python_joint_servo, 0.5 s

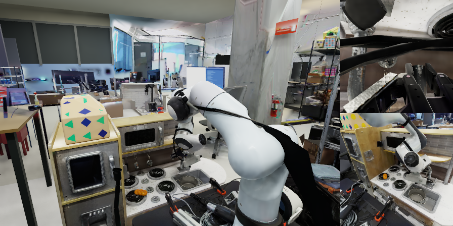R joints 15 62 -26 -92 136 146 -132, 750 -79 127, 73 18 -66, -25 97 -1, 20. Camera -315 433 769, 88 -40 -26, -41 -91 0
arm.servo_j([0.261, 1.079, -0.446, -1.608, 2.379, 2.550, -2.301])
arm.gripper.move(0.020)

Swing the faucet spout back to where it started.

arm.servo_j([0.297, 1.106, -0.438, -1.533, 2.559, 2.742, -2.268])
arm.gripper.move(0.000)
